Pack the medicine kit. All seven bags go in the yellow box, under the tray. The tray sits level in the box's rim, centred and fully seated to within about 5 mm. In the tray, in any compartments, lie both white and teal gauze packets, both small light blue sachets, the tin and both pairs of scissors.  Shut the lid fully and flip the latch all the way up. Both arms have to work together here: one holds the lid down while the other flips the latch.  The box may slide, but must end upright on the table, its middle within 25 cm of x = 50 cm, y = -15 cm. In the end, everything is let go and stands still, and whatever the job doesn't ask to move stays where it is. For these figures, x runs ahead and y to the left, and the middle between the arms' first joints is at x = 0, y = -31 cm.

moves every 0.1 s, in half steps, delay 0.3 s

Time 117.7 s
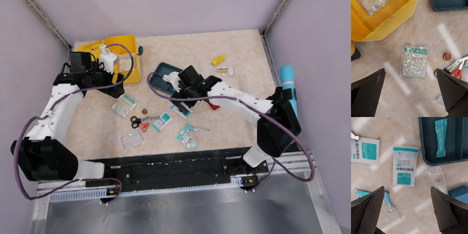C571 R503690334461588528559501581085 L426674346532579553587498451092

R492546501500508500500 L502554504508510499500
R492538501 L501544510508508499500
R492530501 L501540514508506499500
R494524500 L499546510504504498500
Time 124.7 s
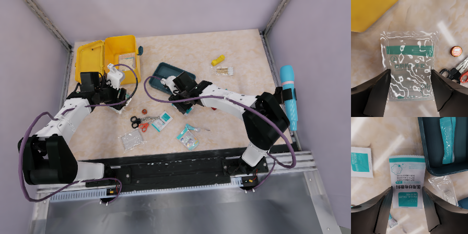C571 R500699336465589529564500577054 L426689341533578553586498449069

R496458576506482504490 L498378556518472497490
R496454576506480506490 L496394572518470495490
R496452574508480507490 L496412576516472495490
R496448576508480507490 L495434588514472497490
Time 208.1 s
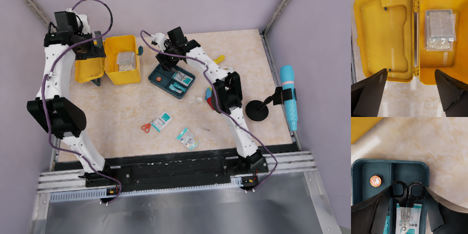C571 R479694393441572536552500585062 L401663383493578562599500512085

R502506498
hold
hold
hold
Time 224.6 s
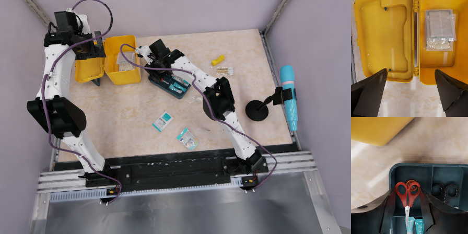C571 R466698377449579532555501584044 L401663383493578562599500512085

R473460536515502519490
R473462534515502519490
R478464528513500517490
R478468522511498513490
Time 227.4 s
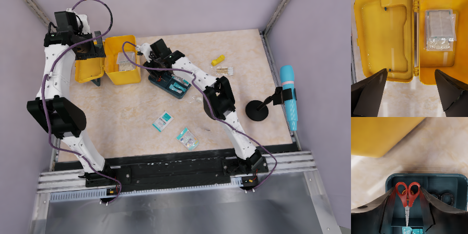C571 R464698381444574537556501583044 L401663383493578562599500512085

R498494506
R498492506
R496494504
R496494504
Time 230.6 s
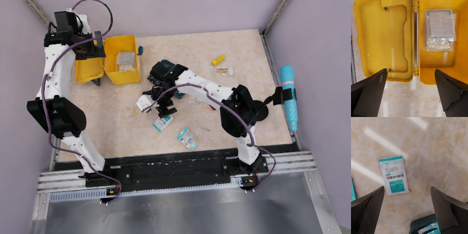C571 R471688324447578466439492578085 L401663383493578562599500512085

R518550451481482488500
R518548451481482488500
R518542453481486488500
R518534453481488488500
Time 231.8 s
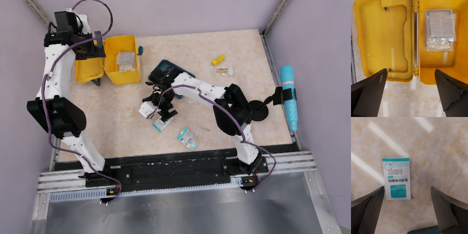C571 R472696320453578458428494570085 L401663383493578562599500512085

R500494502
R498492506
R495494508
R495494508
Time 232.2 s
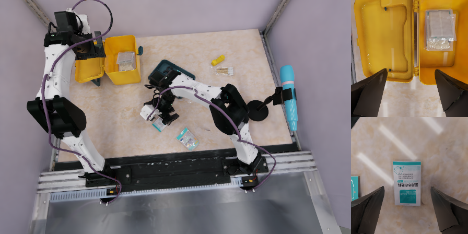C571 R474698316457577452427502569085 L401663383493578562599500512085

R495494508
R495494508
R495494508
R495494508
R498496506
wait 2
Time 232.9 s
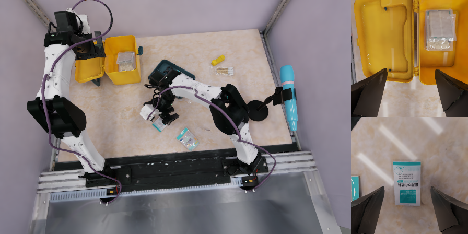C571 R474698317457577452427502569085 L401663383493578562599500512085

hold
R506516500
R508528499502498500500
R510538497
R510540495
R506536498
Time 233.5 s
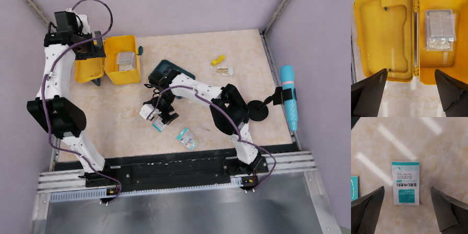C571 R473698317456577453427501569085 L401663383493578562599500512085

R504532500
R504530500
R506534498
R508538497
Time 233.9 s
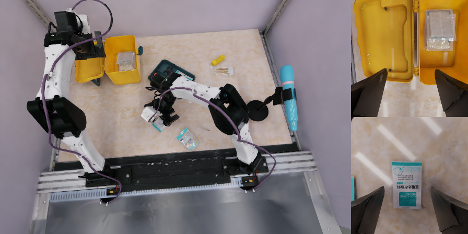C571 R474701316456577453427500568085 L401663383493578562599500512085

R508540495
R510536495
R508530495
R508524497
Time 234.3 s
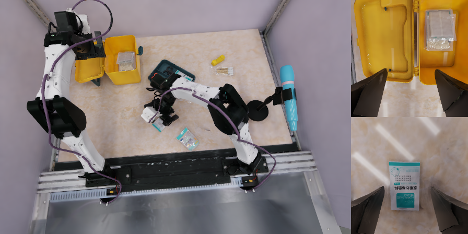C571 R473703317456577454426498568085 L401663383493578562599500512085

R510522495
R510522495
R510522495
R510520495
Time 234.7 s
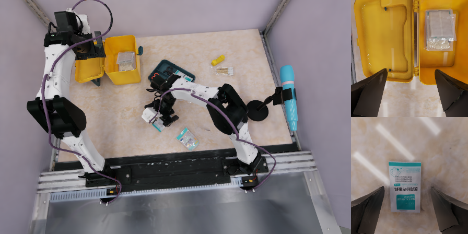C571 R473704317456577453426499568085 L401663383493578562599500512085

R506514496
R502506498
R502506498
R504504500
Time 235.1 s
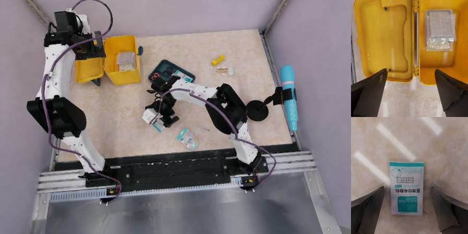C571 R474706316457577453426500568085 L401663383493578562599500512085

R504504498500500498460
R504504498500500498460
R504504498500500498460
R506504500500500496460
R506504500500500496460
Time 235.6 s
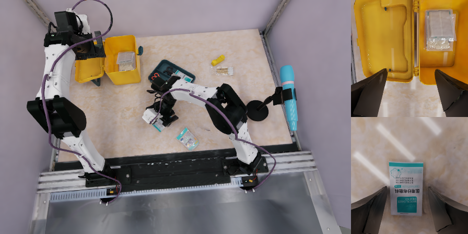C571 R474706316456576453426499567065 L401663383493578562599500512085

R506504500500500496460
R506504500
R506504500
R504504500
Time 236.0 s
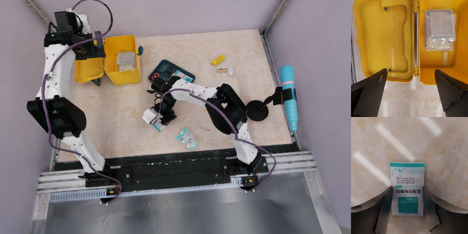C571 R474706316456576453426499567054 L401663383493578562599500512085

R504504500
R506504500
R506504500
R506504500
R504504500
R504472500
R504440500500502498490
R504402504500514498490
R493366511500526506490
R489364541501540510490
R485366567505550516490
R489392593505556518490
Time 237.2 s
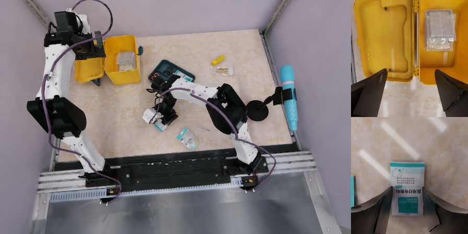C571 R476704316460578452427505569054 L401663383493578562599500512085

R492420606503558516490
R486434583505544516490
R477434586509542519490
R475440590509544519490
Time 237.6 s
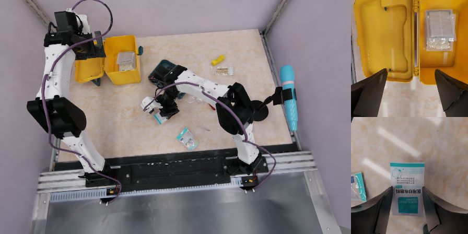C571 R478694323453579461444507582054 L401663383493578562599500512085

R474444580511536519490
R475446592511540519490
R480452603511544519490
R477454586509536519490
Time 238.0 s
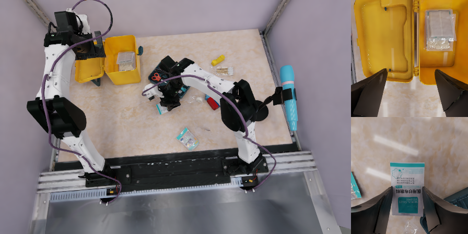C571 R479692333446579471462508592054 L401663383493578562599500512085

R479454595511540519490
R478450601511544519490
R475450588511536519490
R478448599513540519490
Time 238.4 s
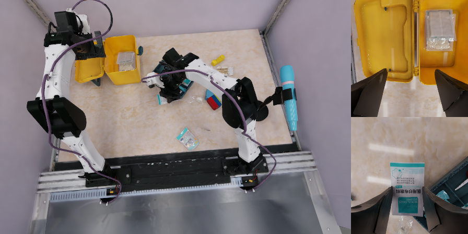C571 R480691344441579482480507598054 L401663383493578562599500512085

R482448607513544519490
R479448591513536517490
R480444601515540517490
R482444607515544517490
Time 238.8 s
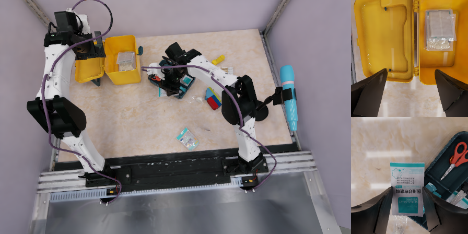C571 R481691353439579493498506600054 L401663383493578562599500512085

R481442593515536519490
R484442601517542519490
R490442608515546517490
R483440595517538517490
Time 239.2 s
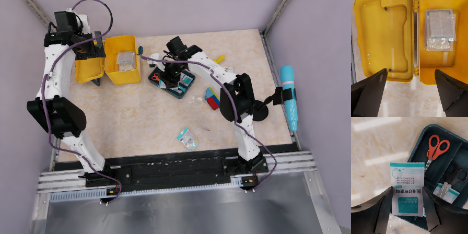C571 R481691364439579506516505599054 L401663383493578562599500512085

R484438603519540518490
R490440600517542517490
R487438593517536517490
R490454581515532517490
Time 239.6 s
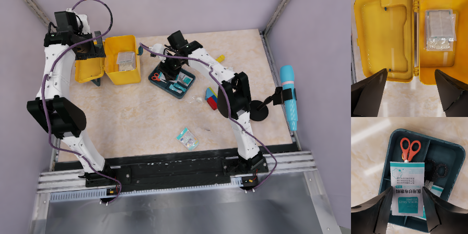C571 R482691375441579518534504594054 L401663383493578562599500512085

R493470566515526515490
R492476556513522515490
R486468551517516515490
R482468545517510517490
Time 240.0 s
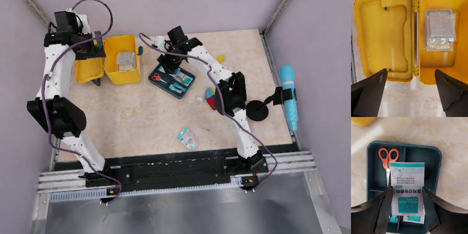C571 R482692384445578529549502587054 L401663383493578562599500512085

R483466541517506517490
R483468537517504517490
R483472533515504515490
R484476531515502515490
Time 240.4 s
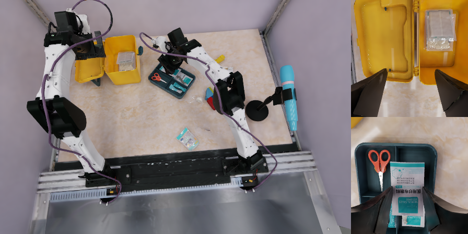C571 R483695387447579532554502584054 L401663383493578562599500512085

R482474531517502515490
R482474531517502515490
R482464531517502515490
R481454533517502515490
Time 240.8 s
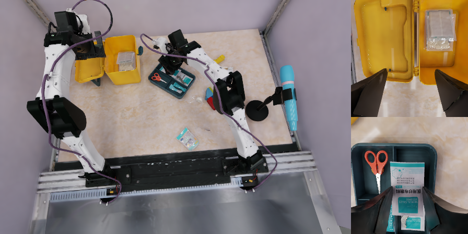C571 R483698387447579532555502584054 L401663383493578562599500512085

R484454529515502515490
R484454529515502515490
R484454529515502515490
R484454527515502515490
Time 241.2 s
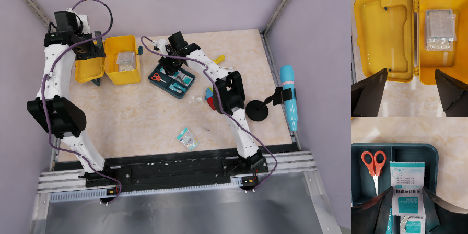C571 R483700387447578533555502584054 L401663383493578562599500512085

R486454525513502513490
R486456519511500511490
R489458515509500509490
R489462509507498509490
R491464507508498507490
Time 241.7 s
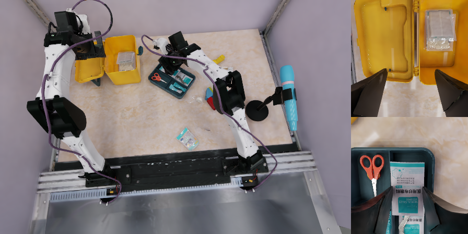C571 R482699389446576536556501583054 L401663383493578562599500512085

R494468506506498504490
R496470504
R498474502
R500484500
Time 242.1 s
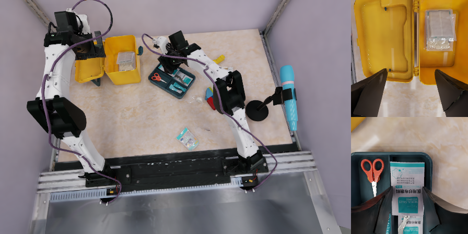C571 R481698390444574537556501583054 L401663383493578562599500512085

R502494498
R502504496
R502510496
R502512494
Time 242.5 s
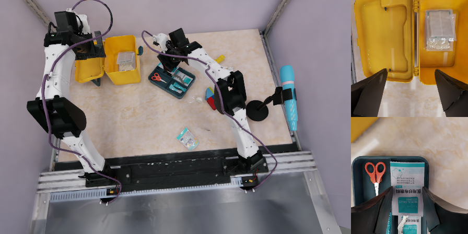C571 R481693391442572539556500583054 L401663383493578562599500512085

R502512496
R502512496
R502510498
R502510498
